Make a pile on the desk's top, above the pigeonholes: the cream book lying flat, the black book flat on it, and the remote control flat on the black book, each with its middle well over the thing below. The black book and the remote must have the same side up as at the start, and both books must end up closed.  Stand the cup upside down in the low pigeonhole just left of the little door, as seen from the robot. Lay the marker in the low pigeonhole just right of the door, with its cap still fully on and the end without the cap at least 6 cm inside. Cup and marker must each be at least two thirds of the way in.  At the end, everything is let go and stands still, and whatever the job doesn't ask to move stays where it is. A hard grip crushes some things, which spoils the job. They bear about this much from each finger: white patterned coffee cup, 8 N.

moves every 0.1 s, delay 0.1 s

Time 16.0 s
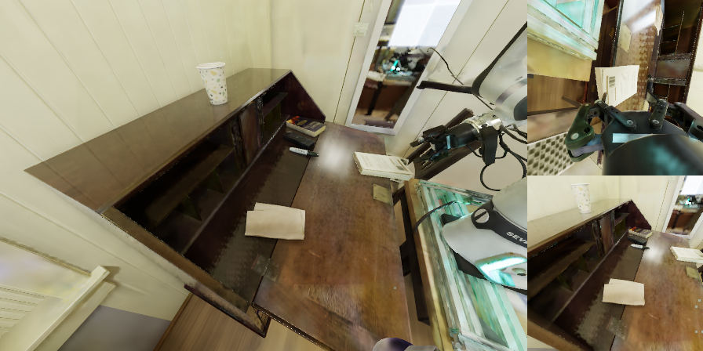C543 R642611382418557507443418506088e644470342

R505512508507499506500
R502511508506499505500
R501509507505500505500
R501507507505500505500
R501506506505501505500
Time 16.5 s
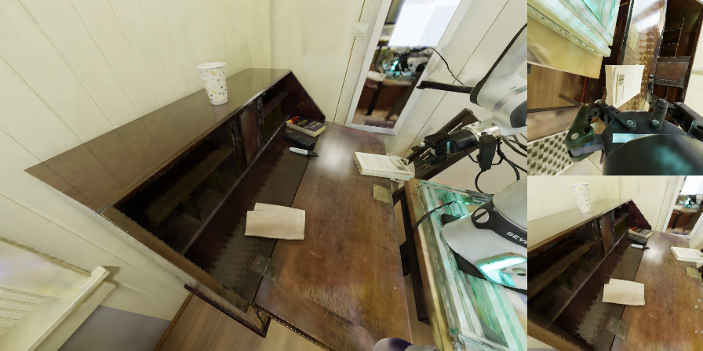C543 R644615382417556506444417504088e645475348

R501506506505501504500
R501505506505501504500
R500502506505501504500
R499499507505501504500
R498497507505501505500
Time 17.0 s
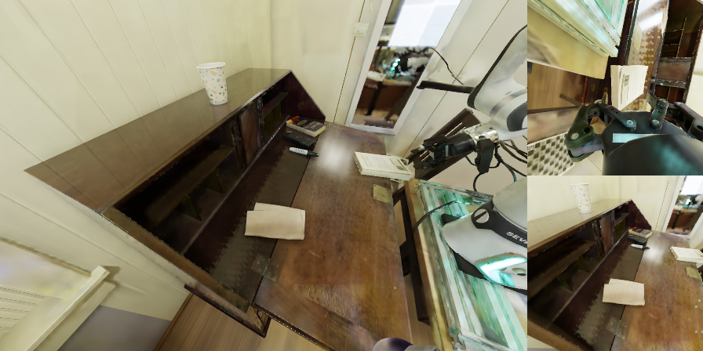C543 R645618382417556506444417504088e646478351

R498496507505501505500
R498496507505502505500
R499497505504502503500
R500498503503501502500
R499498501
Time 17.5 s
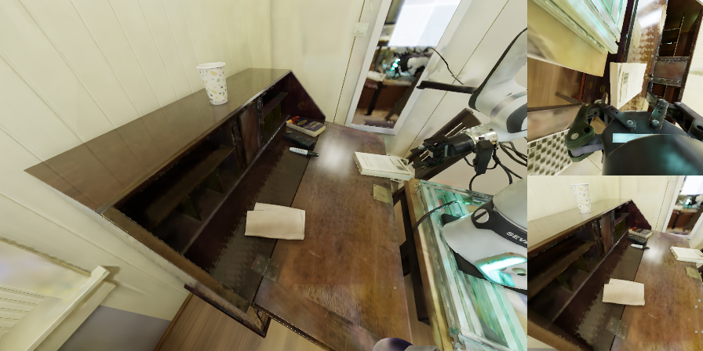C543 R645618383415553509447415501088e647479352

R498499501
hold
hold
hold
hold
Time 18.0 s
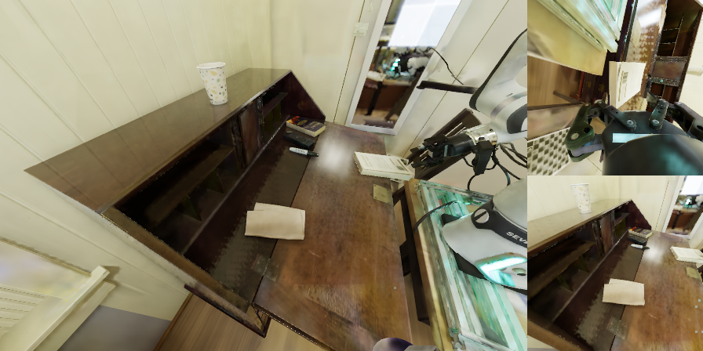C543 R643618384415552510448414500088e648480353

hold
R494509498
R487517497500498500500
R480522497
R476525496
R483521496
R485518497499498498500
R487514498499499497500
